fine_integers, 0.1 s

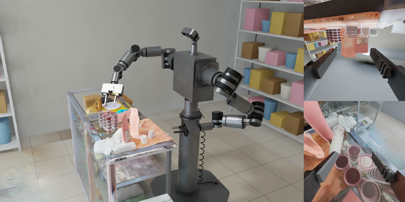R 596 -73 191, 37 64 -67, 87 -50 0, 56. L 225 207 57, 97 -24 -6, 24 97 0, 55. Camera 952 1736 877, -32 -88 -34, -94 35 0
59607,-7253,19098,-22077,-12841,-9812,5575,22533,20748,5701,1971,16204,-1806,5472

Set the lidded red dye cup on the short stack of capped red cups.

done
